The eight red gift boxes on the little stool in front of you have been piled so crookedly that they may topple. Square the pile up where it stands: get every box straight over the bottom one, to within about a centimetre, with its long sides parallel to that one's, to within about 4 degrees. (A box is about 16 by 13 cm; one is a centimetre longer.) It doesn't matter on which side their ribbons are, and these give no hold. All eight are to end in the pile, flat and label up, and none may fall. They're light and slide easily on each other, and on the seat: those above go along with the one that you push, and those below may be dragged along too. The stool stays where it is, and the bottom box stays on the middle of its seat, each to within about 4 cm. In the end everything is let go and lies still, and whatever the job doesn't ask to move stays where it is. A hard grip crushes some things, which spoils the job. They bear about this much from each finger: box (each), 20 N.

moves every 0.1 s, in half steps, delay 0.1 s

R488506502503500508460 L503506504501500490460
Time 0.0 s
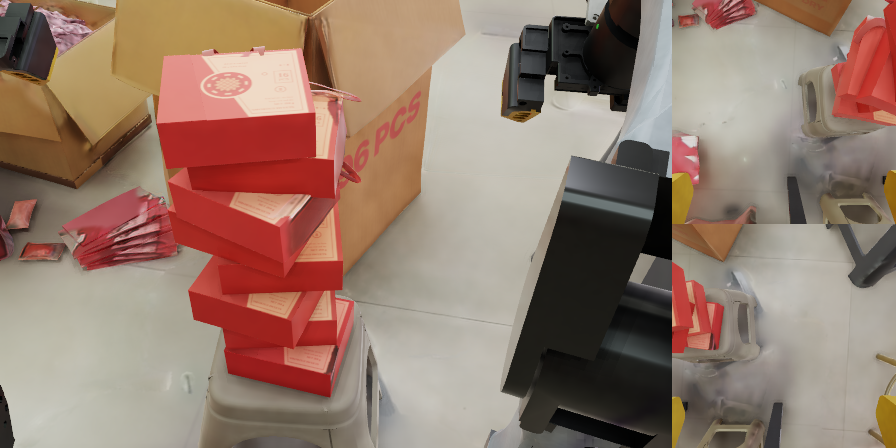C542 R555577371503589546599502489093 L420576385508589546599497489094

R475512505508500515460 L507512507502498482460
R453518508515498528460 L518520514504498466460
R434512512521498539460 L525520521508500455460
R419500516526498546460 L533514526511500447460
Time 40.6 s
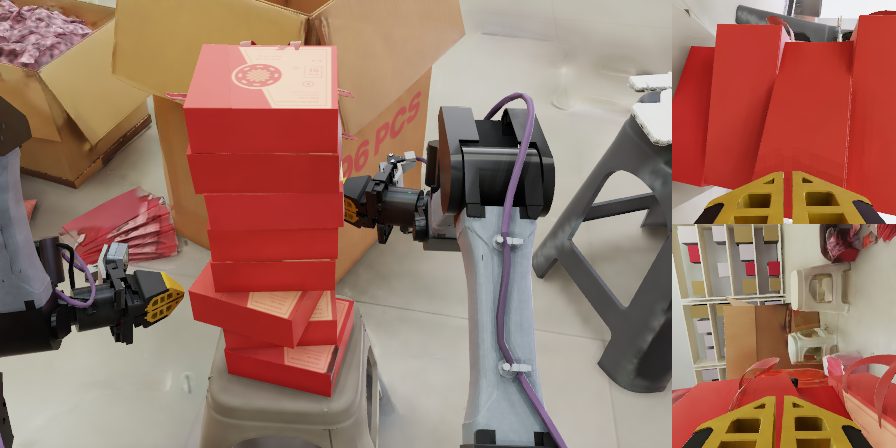C542 R498653434407514534512599494000 L449667397586523545519403514000

R497500461 L523496493504510501500
R497488461 L515496496502506498500
R496468469512498500500 L504496499
R496458471514498500500
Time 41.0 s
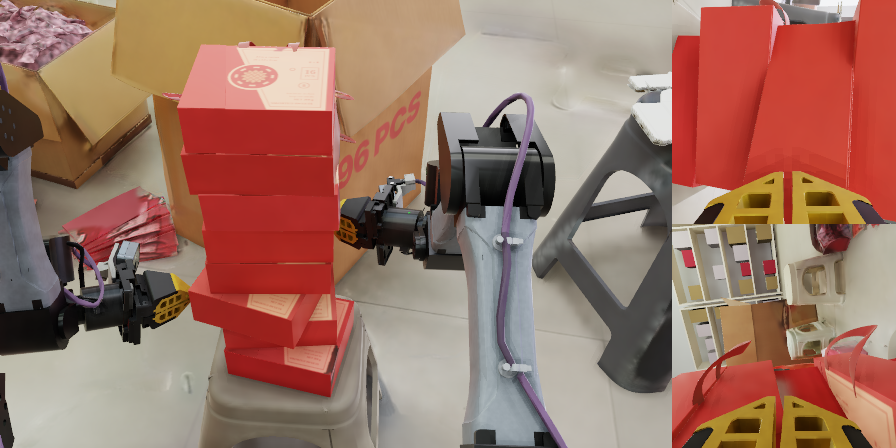C542 R498659427407516534512598487000 L452667397588523542520403511000

R495456473514496498500
R497458473516496498500
R497458475516496498500
R497460475518496498500
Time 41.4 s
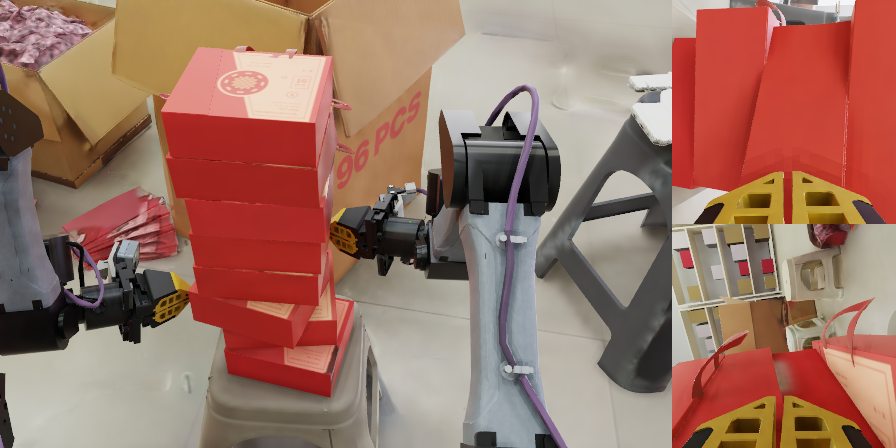C542 R498658422407517533512598485000 L452667397588522542520402510000

R497460477518496498500
R497460479519496496500
R496462481519496496500
R498462484518496498500
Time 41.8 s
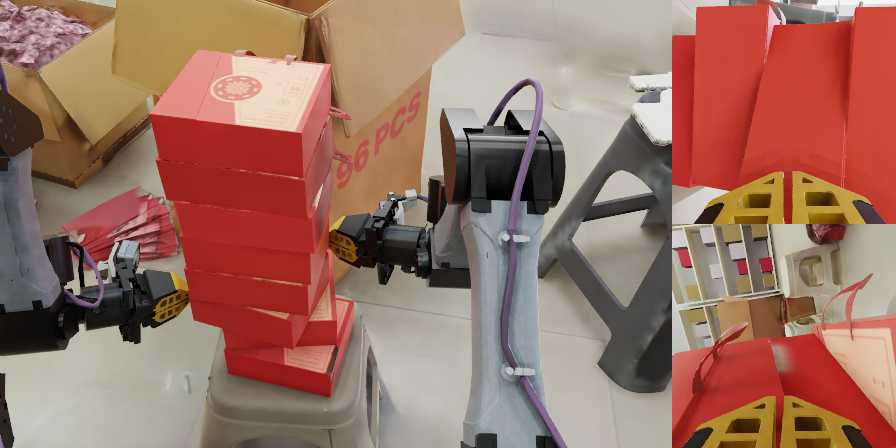C542 R497658417407518533513598484000 L452667396588522542519402510000

R497462492518496498500
R497464492518496498500
R497464490518496498500
R498464488518496498500
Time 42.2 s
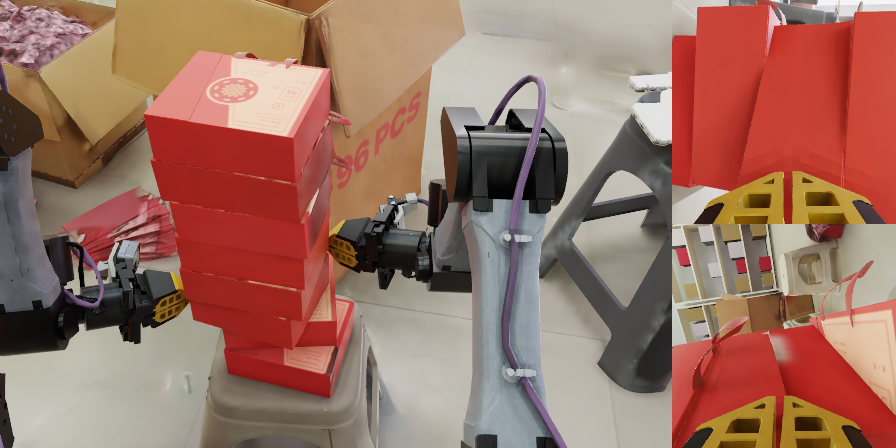C542 R497658415407518533514598485000 L452667396588522542519402511000

R498464488518496498500
R499464494518496498500
R498464500518496498500
R498464502518496498500
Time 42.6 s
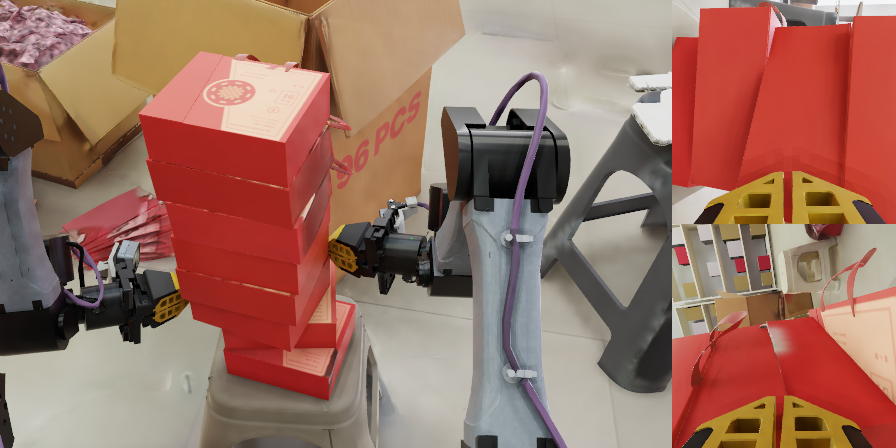C542 R497658412407518533514598485000 L452667396588522542519402511000

R498464504516496498500
R498464504516496500500
R498464504516496500500
R498468504514496500500
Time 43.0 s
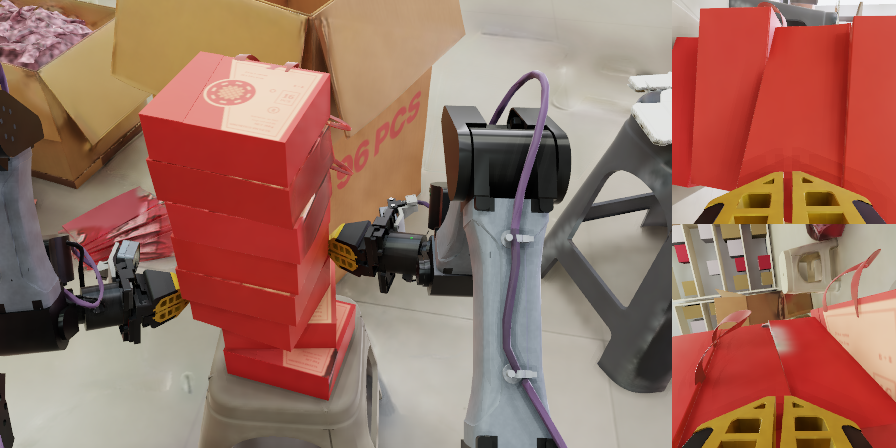C542 R497656412407518533514598487000 L452667396588522542519402511000

R498478502512498500500
R500490500506498499500
hold
hold
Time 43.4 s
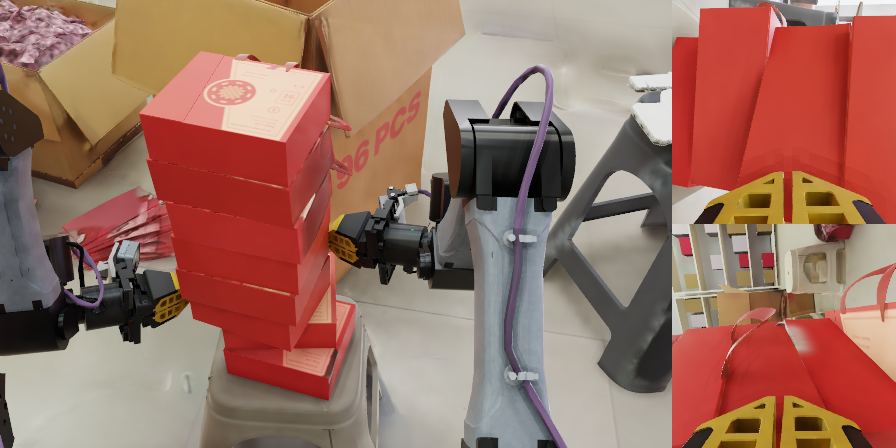C542 R497653413407516532515599493000 L452667396588522542519402511000

hold
hold
R524506499498508500500
R551512498498514502500
R556520471498516500500
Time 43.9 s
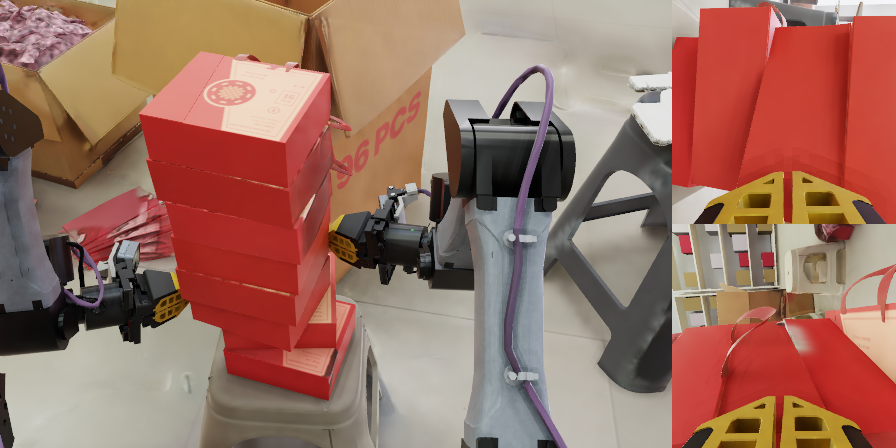C542 R498653412407516532515599493000 L452667396588522542519402511000

R555524447498514498500
R543524433499512496500
R523516430505506495500
R511510431509502493500
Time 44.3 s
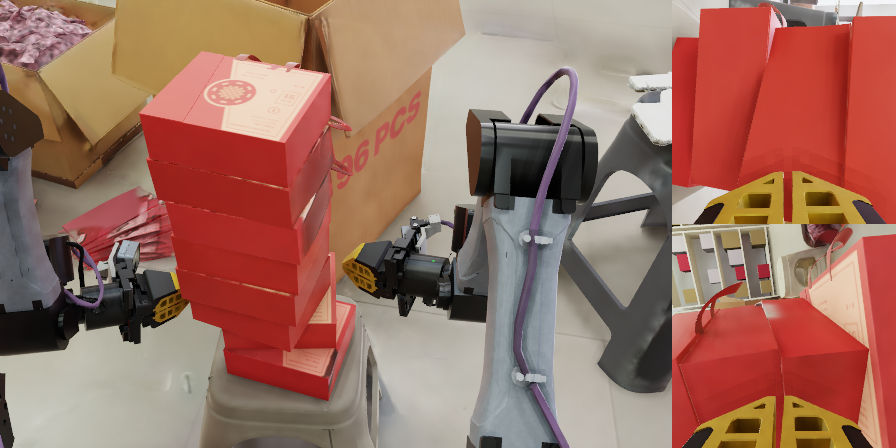C542 R505658401409520537515598486000 L452667396588522542519402511000

R505512428509500493500
R498512425509498491500
R493514427509494491500
R489514428509494491500
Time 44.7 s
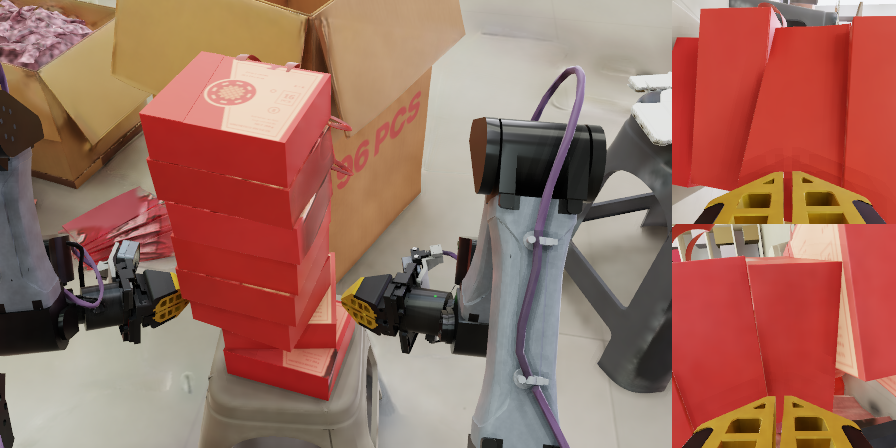C542 R504660388409522536518597486000 L452667396588522542519402511000

R479516431507488491500
R471518428505484491500
R463520429505480491500
R446524435501472492500
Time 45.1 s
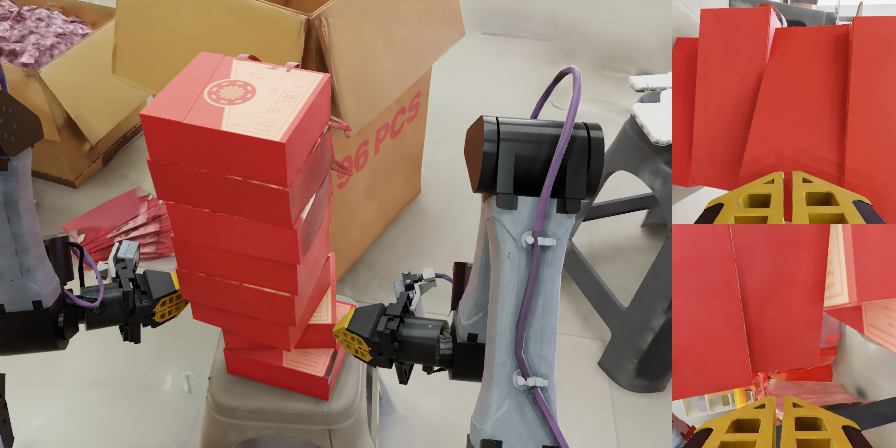C542 R501662377408525531523597490000 L452667396588522542519402511000

R435532441497466494500
R443528458495470495500
R451526490492478497500
R458522513490484499500
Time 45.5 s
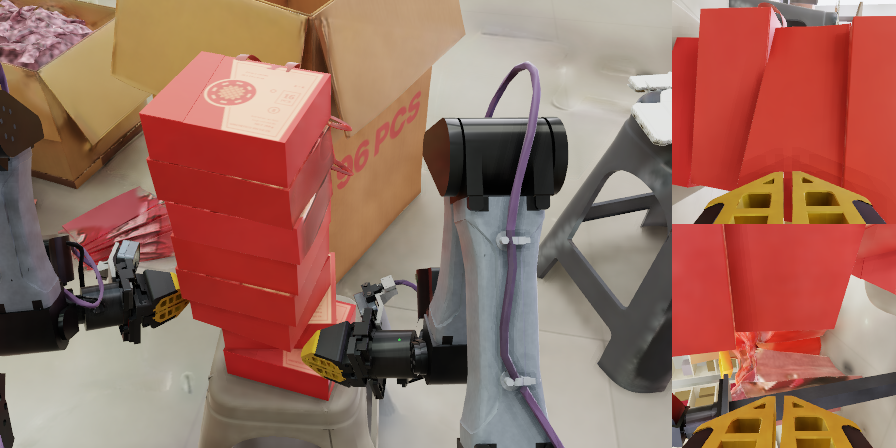C542 R491664369405526516527596499000 L452667396588522542519402511000

R470522512488490498500
R484524500484496498500
R500528486480500497500
R504528484480502497500
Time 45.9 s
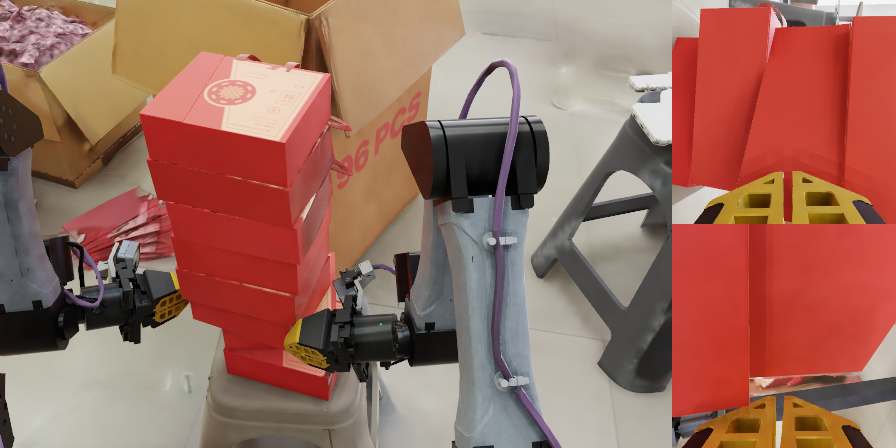C542 R486663373404526511526596504000 L452667396588522542519402511000

R504528486482502498500
R504526486482502498500
R506524503484504500500
R507520521488508500500 L500502498
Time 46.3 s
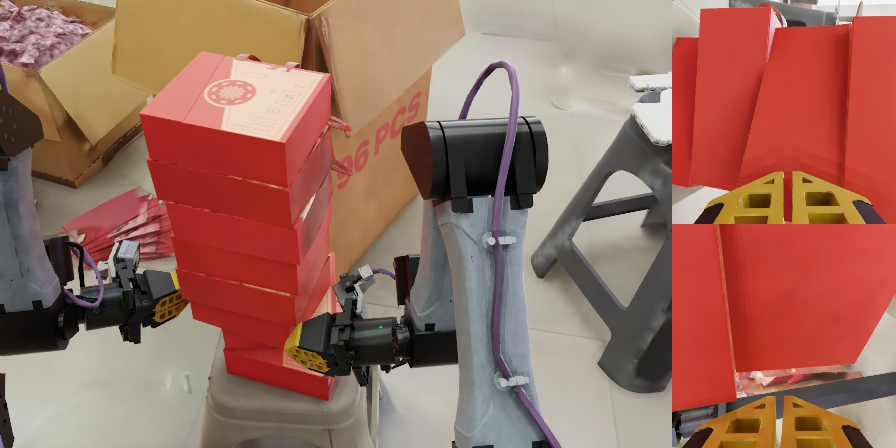C542 R486665372404527510527596499000 L452667396588522542519402511000

R520510531494512503500 L509502491500504502500
R530504530496516503500 L520500486500508502500
R538502531500518502500 L526500483500510502500
R538498533502518502500 L528500483498512502500
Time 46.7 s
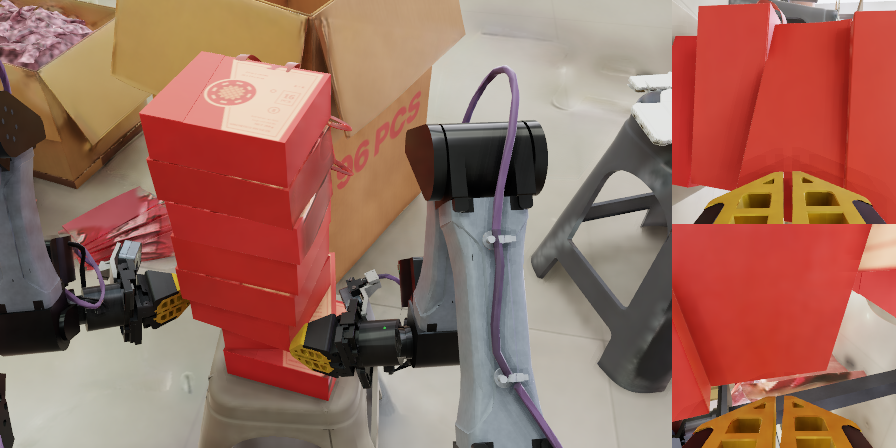C542 R489667375405527514526596493000 L454667396589522540520402509000

R532496532506516503500 L530500484498512502500
R528498532506514503500 L531500482496512499500
R526498536506514503500 L530498484496512499500
R523496537506512503500 L528498485496510499500
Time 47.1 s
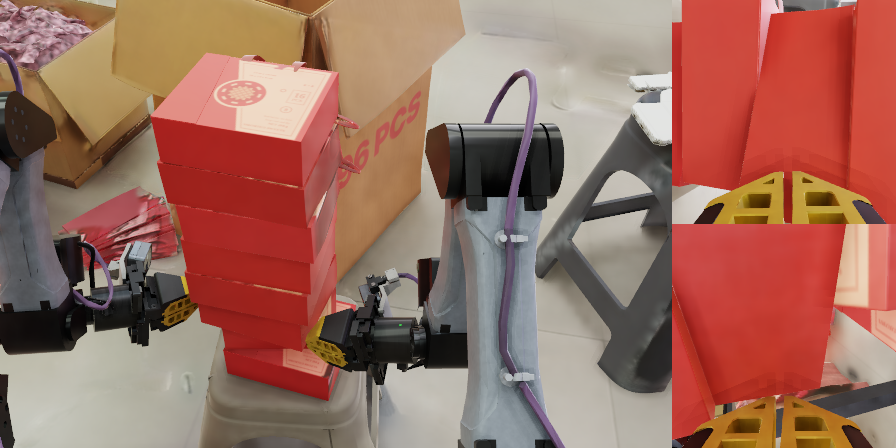C542 R493667378406526520525596490000 L457667395590522537521402507000

R521494541508512503500 L526498489496510499500
R519494543510510503500 L526498489496510499500
R517492542510510503500 L525498491496510499500
R513492542512508504500 L525498491494510499500
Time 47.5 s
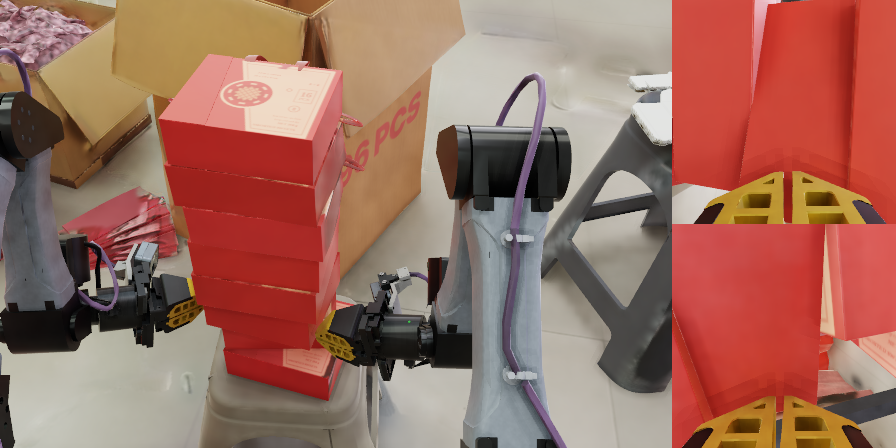C542 R496668382406525524523597487000 L458667394591522535521402507000

R510490536512506502500 L523498491494508499500
R508488535514504502500 L523498493494508499500
R508488535514504502500 L523498495494508499500
R506488533512504502500 L521498497494508499500
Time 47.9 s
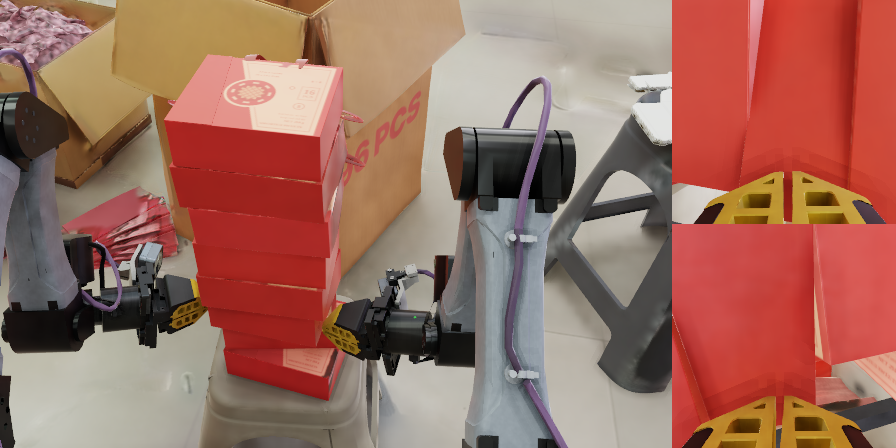C542 R498668385407525527522597486000 L460667393592522534521402507000

R504488535514502502500 L521498497494508499500
R503488537514502500500 L521498497494508499500
R502488533514502500500 L521498497494508499500
R499490524512502500500 L519498496494508499500
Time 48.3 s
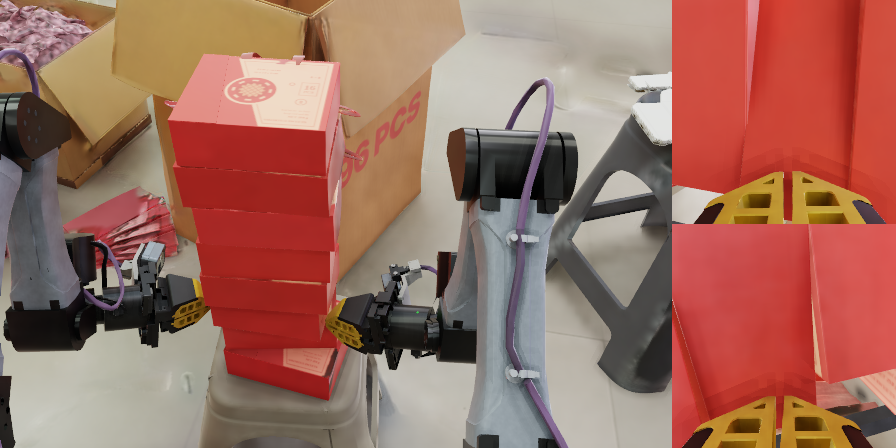C542 R499668388407524529521597487000 L460667394592522533521402506000

R496490516510500501500 L517498496494506499500
R496490514510500501500 L517498496494506499500
R496490514510500501500 L517496496494506499500
R496488514512498502500 L517496496496506499500
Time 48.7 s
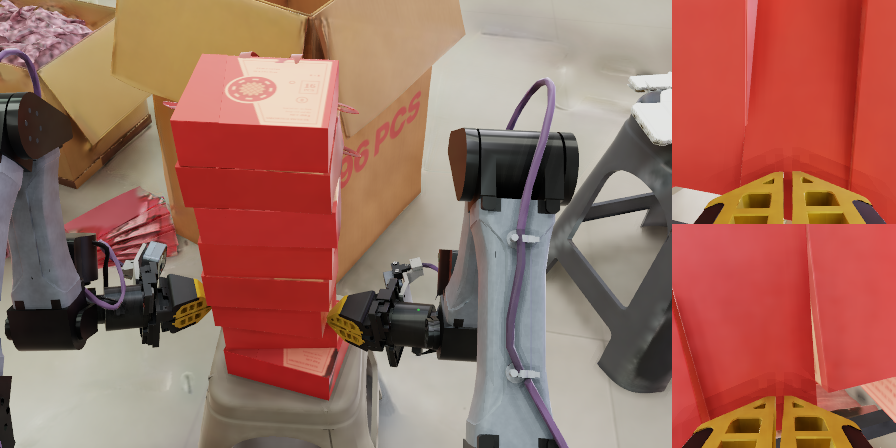C542 R499668388408524529521597486000 L461667394592522532521403507000

R494490513512498500500 L515496496496506499500
R494490511510498499500 L513496496496506499500
R493490507508498501500 L513496496496504499500
R494490503508496501500 L511496495
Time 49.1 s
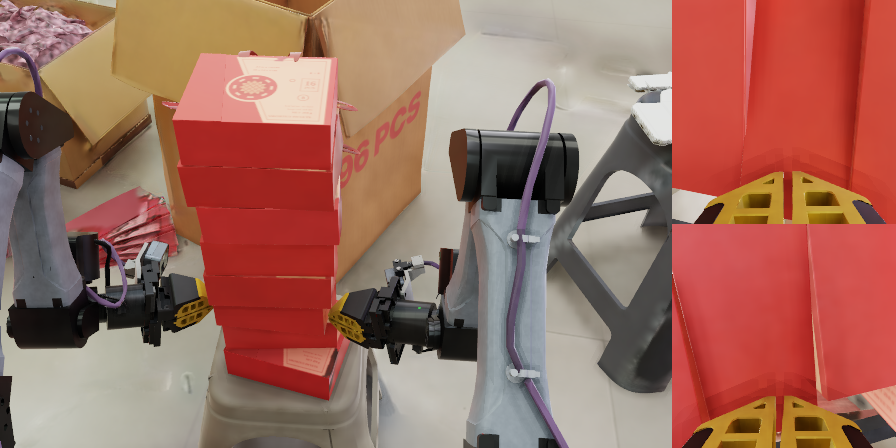C542 R500668390408524531521597488000 L461667394592522532521403507000

R494490503508496501500 L511496495
R492490503508496501500 L511496495
R492490503508496501500 L511496495
R492490503508496501500 L511496495
R492490501508496501500 L511496495
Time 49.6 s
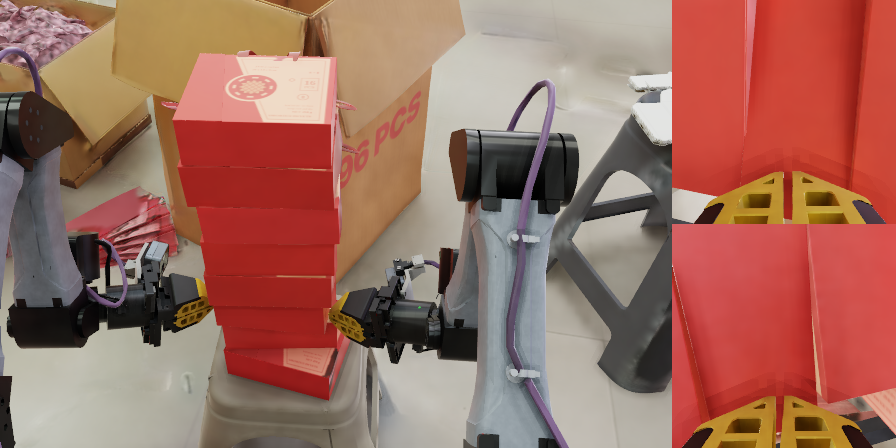C542 R500668390408524531521597488000 L461667394592523532521403507000

R492490501506496501500 L511496495
R492492499504496502500 L511496495
R492492497 L511496495
R492494497 L511496495
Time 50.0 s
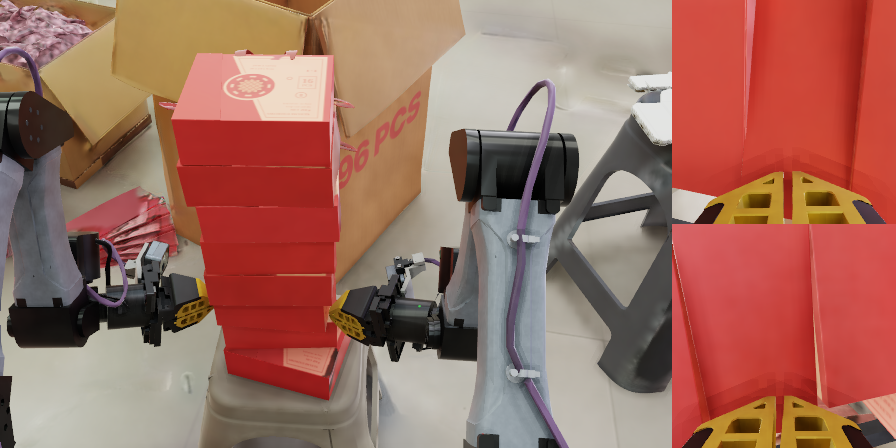C542 R500668391408524532522597490000 L461667394592523532521403508000

R493494495 L511496495
R493494495 L511496495
R493494495 L511496495
R509494489 L499496496
R524494485 L486496498
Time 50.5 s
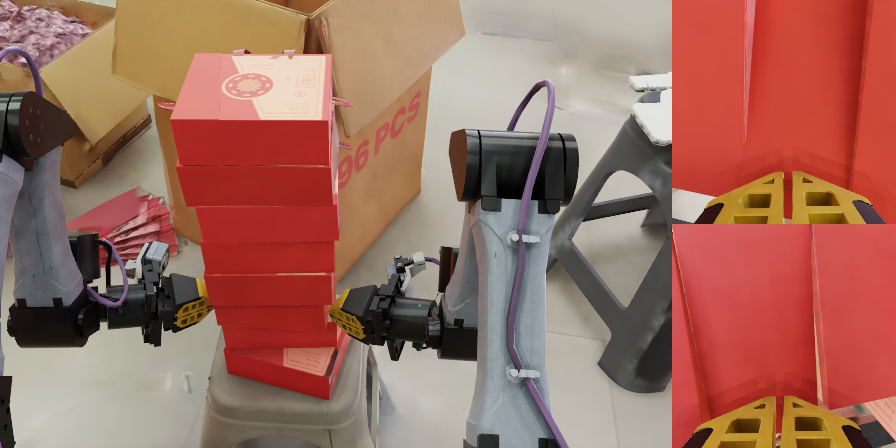C542 R500667391408524532522597490000 L461667394592523532522403508000

R525496463498500498500 L478494499498500498500
R522496440495504493500 L472494500500494498500
R500498421490504487500 L469490508502490498500
R482496423488502480500 L466488516504486499500
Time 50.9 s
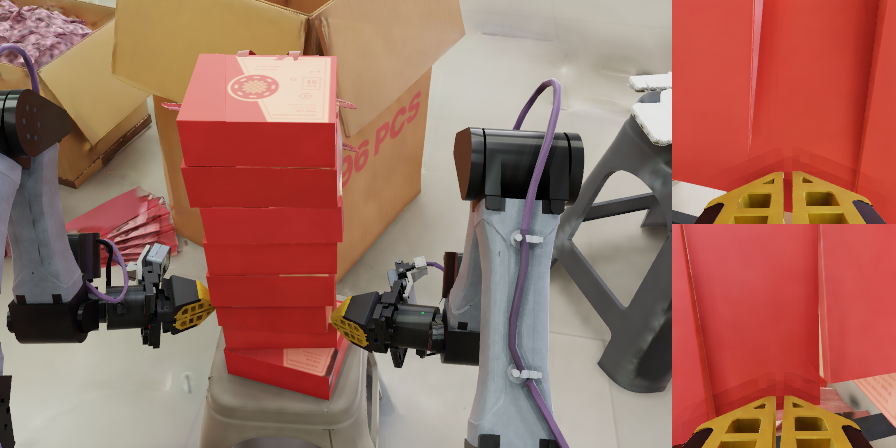C542 R500667385408524530522597491000 L461668393593524529522403510000

R481500447493502477500 L467488520504486499500
R483502492499506480500 L477486523504488499500
R492508527498512486500 L489488525506492499500
R506510531495514489500 L489488521506492499500
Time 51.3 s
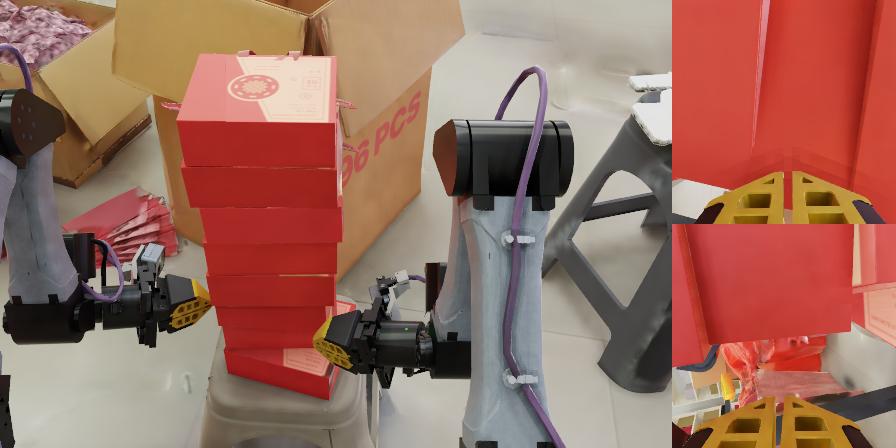C542 R494666377408529526528596491000 L460668394592523531521403512000

R513508528495514491500 L485490520508492499500
R519510512493514491500 L485490520508492499500
R517512506491512493500 L486492518508492501500
R518510504493512493500 L486494518508492501500
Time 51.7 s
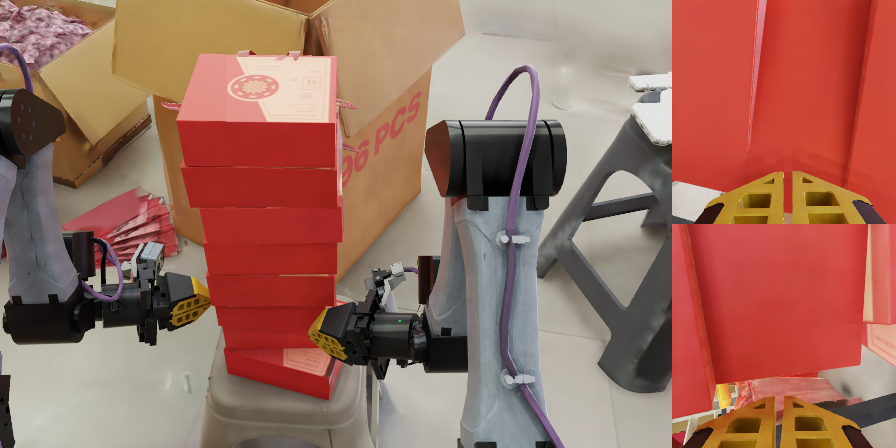C542 R493666380409530527529595492000 L460667394592523532520403512000

R518510504493510493500 L486494518508494501500
R518508514495512495500 L499496522508498501500
R515506522494510499500 L513498524506504501500
R511504522494508501500 L515500522
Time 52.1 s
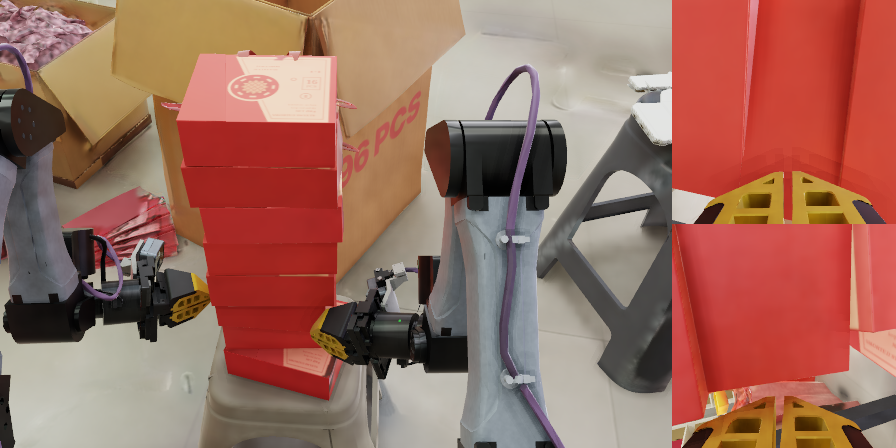C542 R494666381410532529531595490000 L460666396592522533520402510000

R513502528498508502500 L515504512
R513506526498508502500 L510506503
R513508526498508502500 L506508503496500499500
R514508530498508502500 L505508505
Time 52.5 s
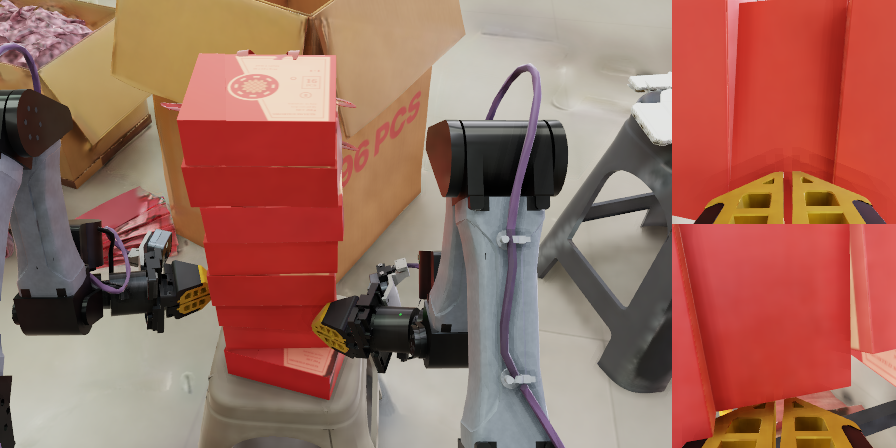C542 R494666384410532531530595489000 L462665398593521531519402507000

R513508528500506502500 L505508507
R513510524500506500500 L506508503498502502500
R511512522498506500500 L505510505
R511512522498506502500 L506510503
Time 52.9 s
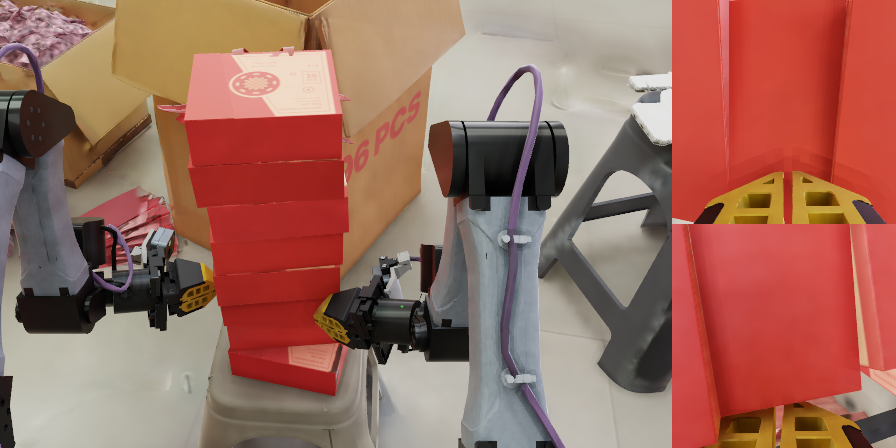C542 R495665387411531533529595489000 L462665399593520530519402507000

R512512518498506500500 L504510501
R511512511 L502512498
R511512509 L500512500
R511512507 L500512500
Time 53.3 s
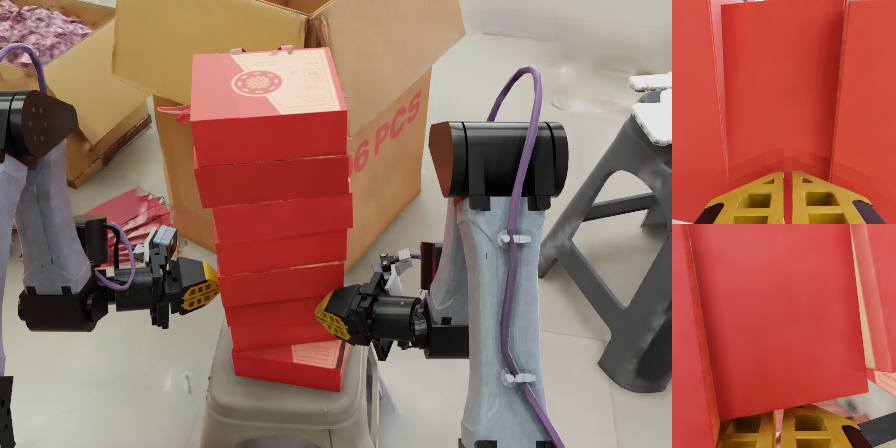C542 R495666388411530533528595489000 L463665399593520530519402506000

R509512507 L500512500
R509512507 L500512498
R509510507 L498510498
R507508507 L498508498
R505504505 L498506500
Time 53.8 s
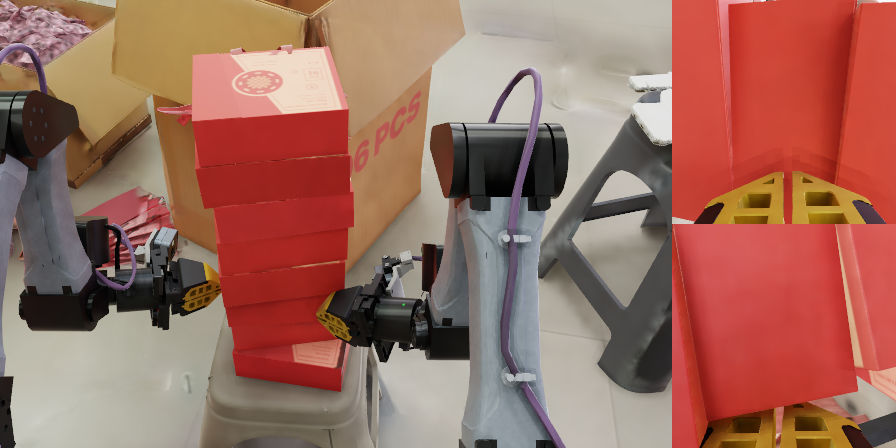C542 R496667389411531534528595487000 L463666399593521530519402508000

R503502504 L500502500
hold
hold
hold
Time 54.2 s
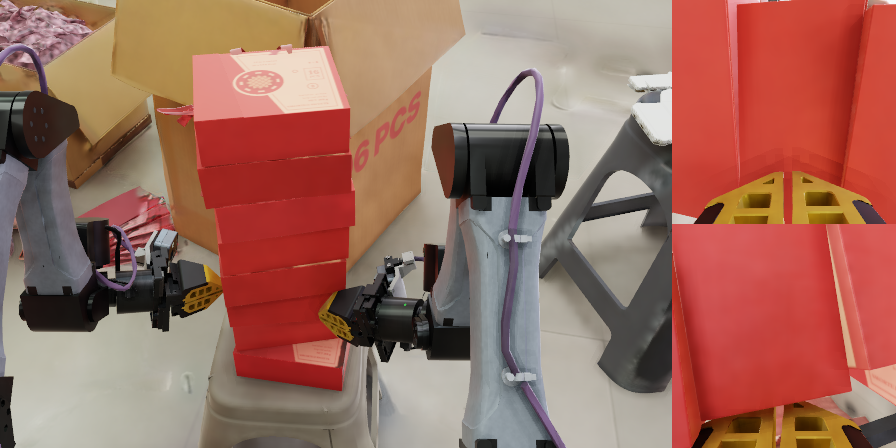C542 R496667389411531535528595487000 L463666399593522530520402508000

hold
hold
R514500488500502502500 L492506497516506502500
R529502476501506504500 L485512494531510506500
R555508477501512506500 L478526483543514508500
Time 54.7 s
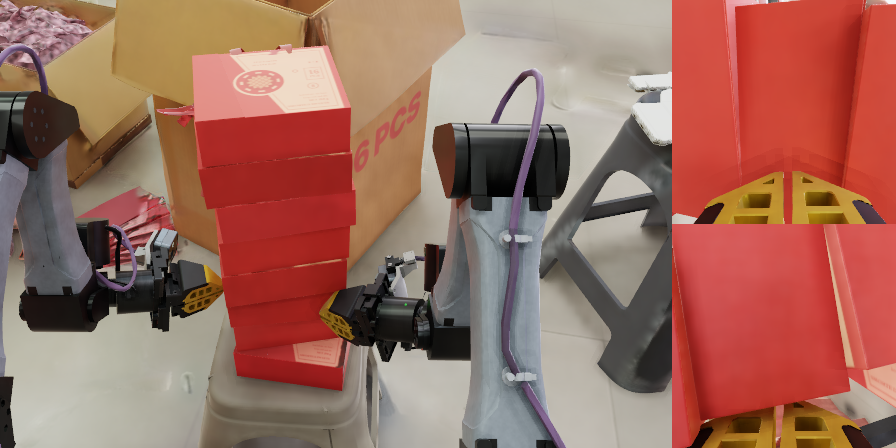C542 R498667390412531536528595487000 L463667399593522530521402505000

R570514477501516508500 L476530469549516508500
R562514504501510510500 L477532461551518509500
R545510524504502513500 L483530458554520507500
R517500524504492513500 L490516466542518503500
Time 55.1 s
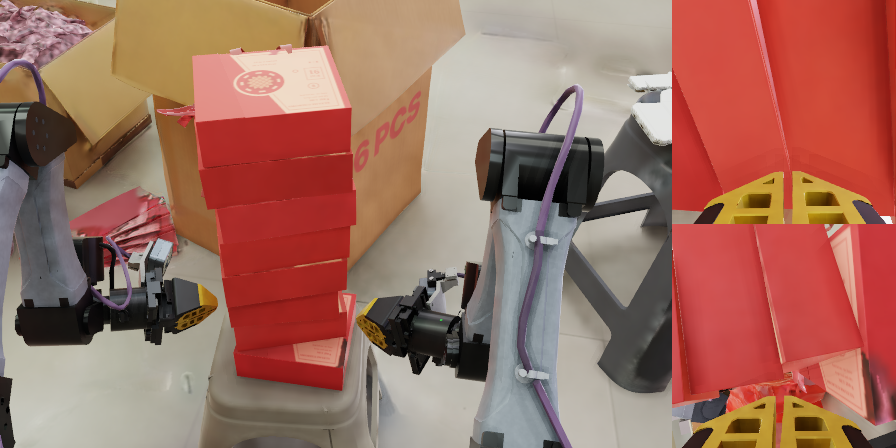C542 R511671392418530548526595484000 L460673396593522529528405483000

R506500533504488515500 L492516465542518503500
R500506534498484516500 L492516465546518504500
R495510524494486515500 L492512469538516501500
R496514528490484517500 L493518463538516501500
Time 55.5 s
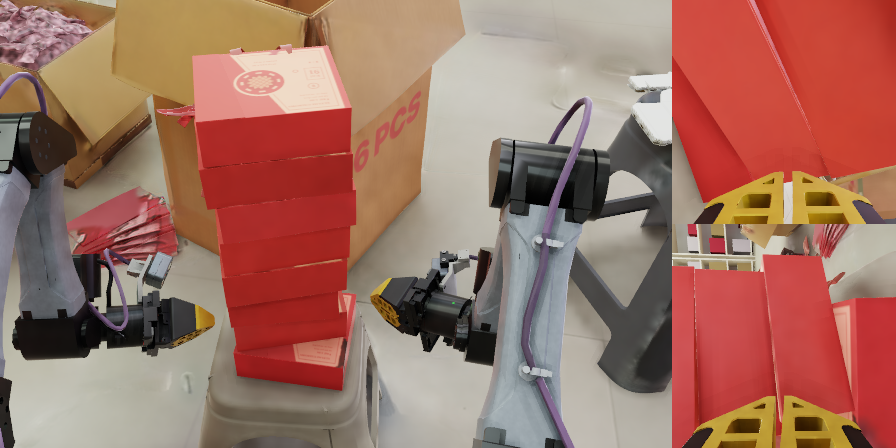C542 R516671404417524551524597493000 L459678391594521526531414459000

R494518531488482519500 L495518461542516501500
R491518523488484517500 L496514467534514500500
R486516526486482516500 L497516463536514501500
R484518530486480518500 L498516466542516501500
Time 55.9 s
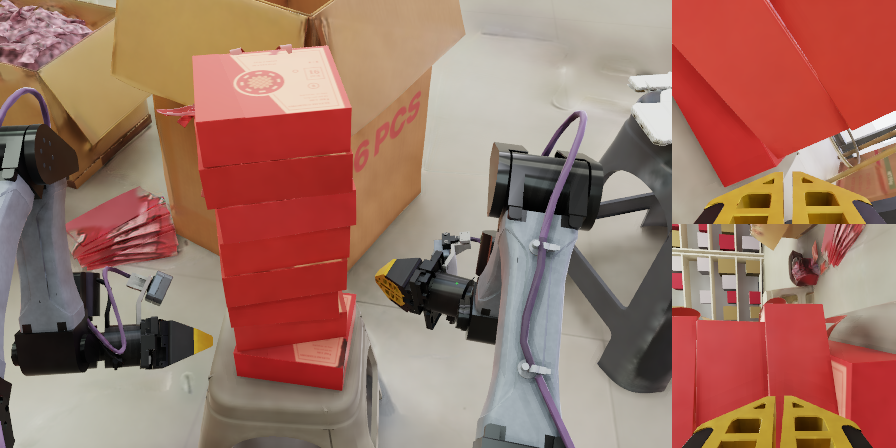C542 R517673413415520549521598496000 L459682387595520525531422445000

R483518526486482516500 L498512469534514500500
R476520529486480518500 L501516464534514500500
R472522531484478518500 L501518462538516501500
R473520525486478516500 L500514466531514498500
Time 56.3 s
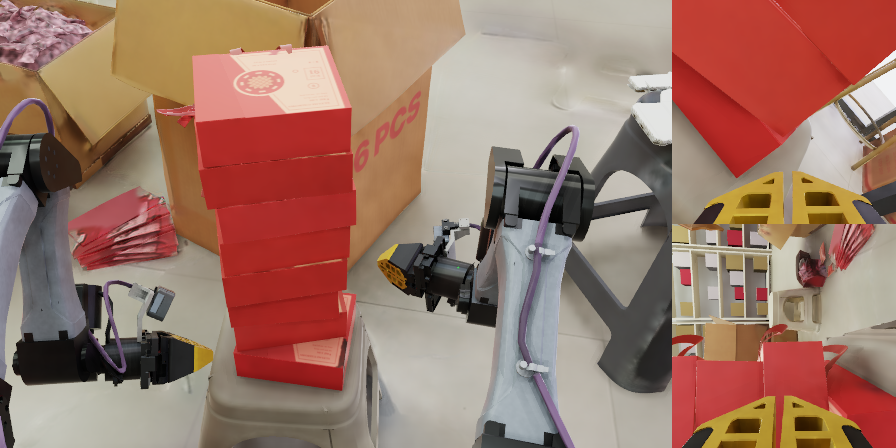C542 R518675423413516547517598499000 L459686384595521523531436429000

R458518525484476516500 L505516464534514498500
R448520530484472516500 L509518465538516499500
R449522522484474514500 L508514471533514498500
R435524516482470514500 L515514476536514499500
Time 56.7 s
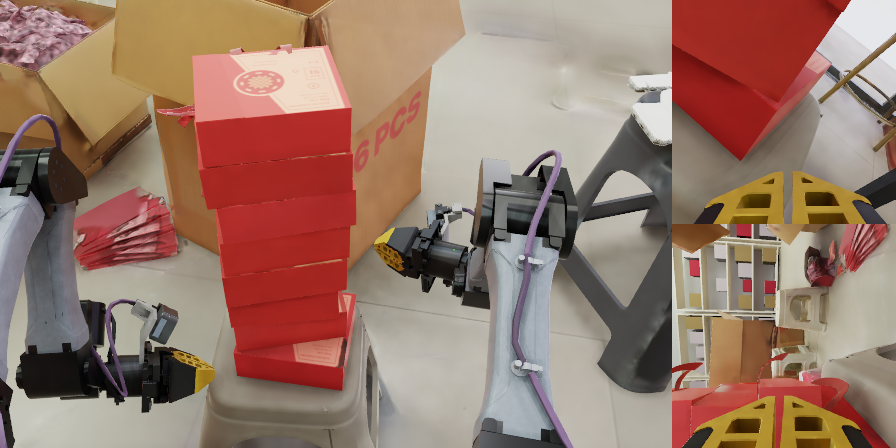C542 R516676434410512542514599502000 L460692380596521521529450418000

R426524513480468514500 L522514485542516499500
R435524506482470512500 L522510485536514499500
R424522482481470510500 L524504499540516501500
R416522465481468510500 L526498517546514504500
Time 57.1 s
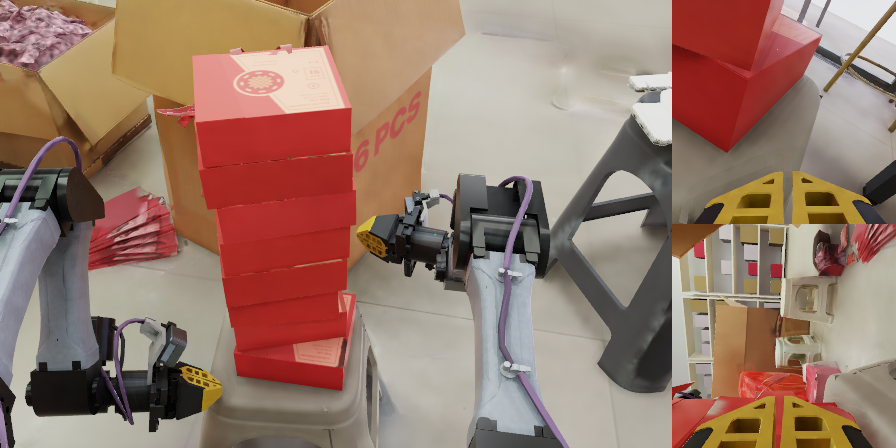C542 R508678441406509533510599504000 L463696377596520517524466409000

R419518457483470508500 L527498526554516505500
R421516454483472506500 L523498521554516507500
R445514457483478506500 L513498510538510505500
R466512463485484504500 L503496504522506503500
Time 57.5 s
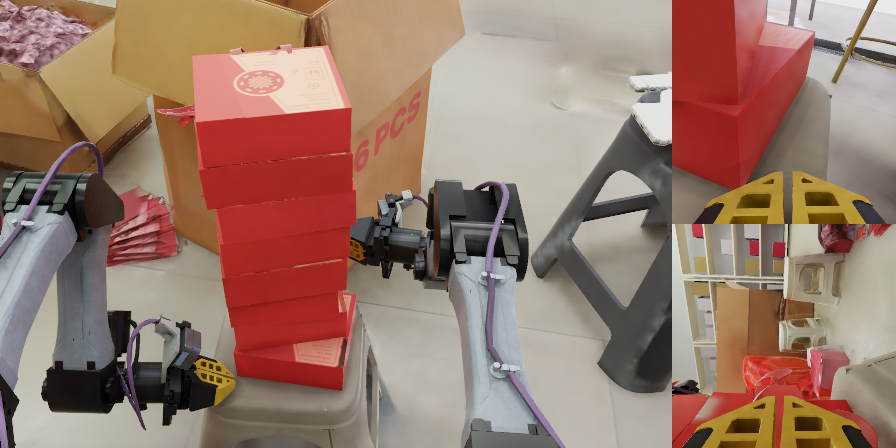C542 R498679438403508524509600503000 L467697380597519514516491402000

R482510469485488504500 L500494502510502501500
R486512470487488504500 L500494500
R486512470485488504500 L500494500
R486512470487488504500 L500494500
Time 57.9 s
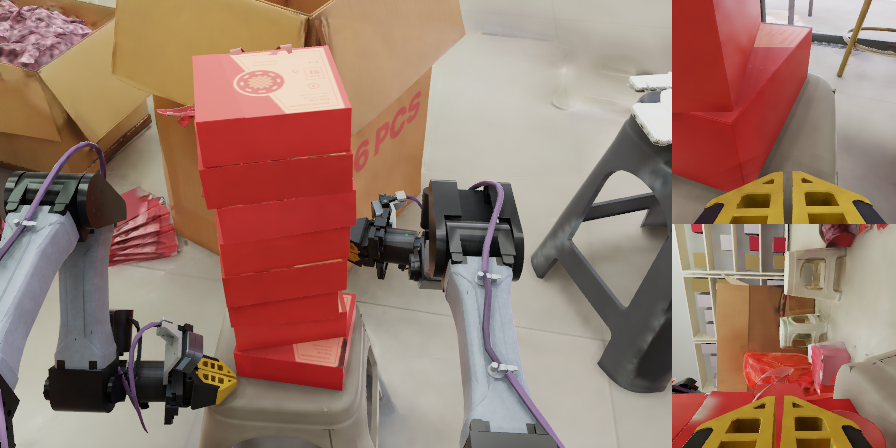C542 R498679438403508523508600502000 L467697381597520515516496401000

R483512459487490504500 L507494509500502498500
R482508453490492503500 L514494520500504498500
R484500456496494501500 L514494520
R486478470508494501500 L510494515
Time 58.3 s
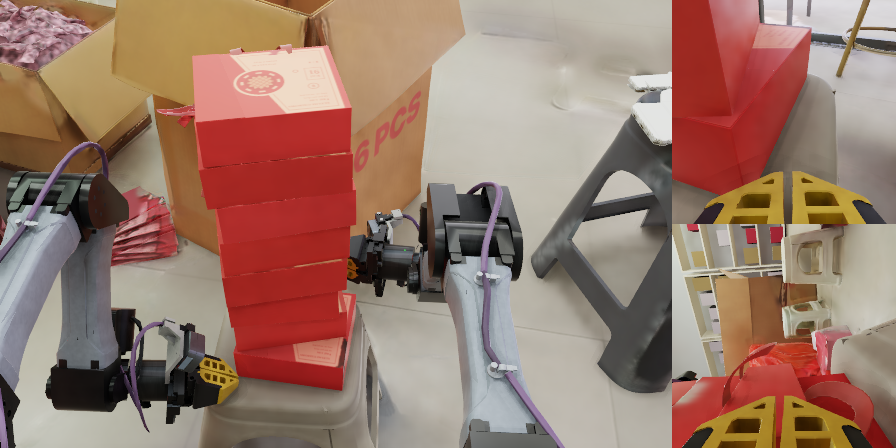C542 R497684431402508520507599492000 L468697381597519514514497401000

R485460490514494500500 L503494510
R485452494516494500500 L501494508
R484450496518494500500 L501494508
R484450498520494501500 L501494508
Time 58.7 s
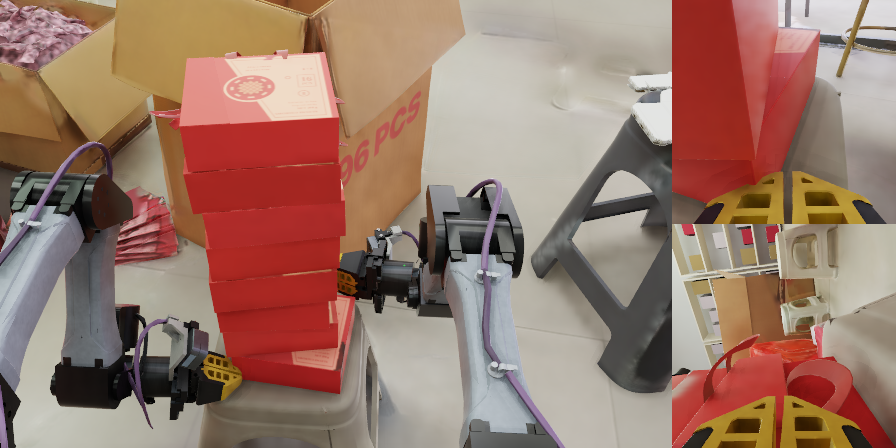C542 R497686426402509520507599488000 L468697382597519513514498401000

R482452500520492501500 L501494508
R482452498520492501500 L501494508
R482452500518492500500 L501494506
R480452497518492500500 L501494506
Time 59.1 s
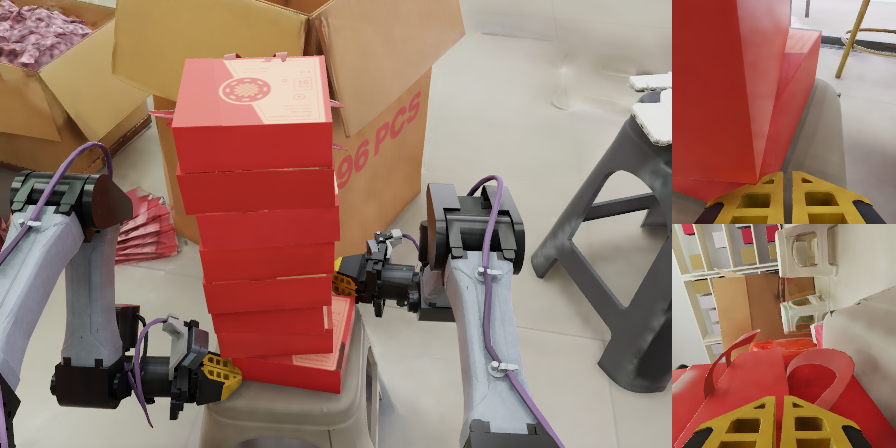C542 R497686424402509520507599488000 L468697382597519513514495401000

R480454499520492499500 L501494506
R480454501520492501500 L501494506
R480454501518490500500 L501494504
R479454503518490500500 L501494504
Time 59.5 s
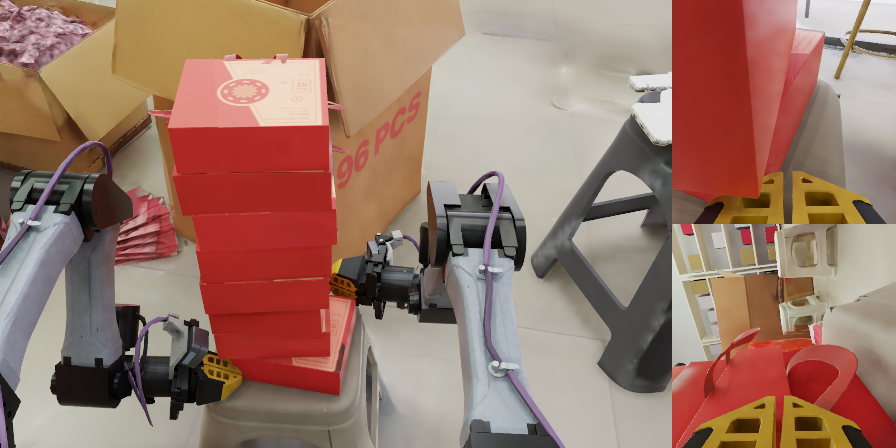C542 R497686423403510520508599489000 L468697382597519513514494401000

R479454503516490502500 L501494504
R479456505516490502500 L501494506
R479456505514490502500 L501494506
R481458506514492502500 L501496504
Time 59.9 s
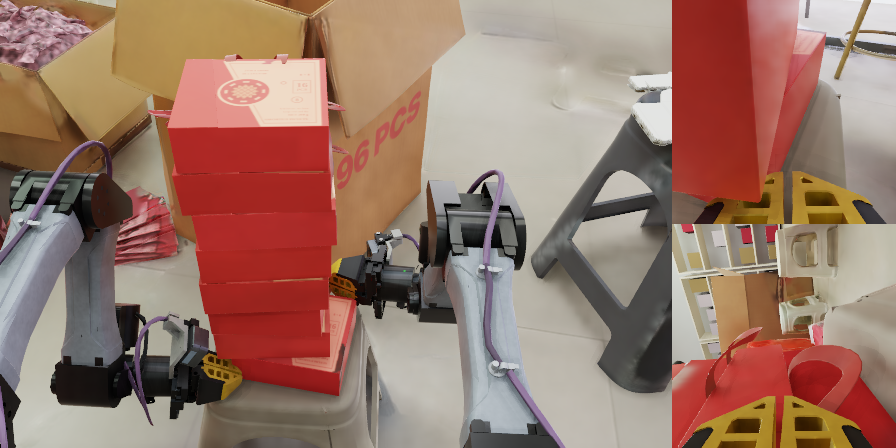C542 R496685423402510520508599491000 L469697382597519513514494401000

R485468504512494502500 L500498502
R496484501508496501500
R504498501
R506502499
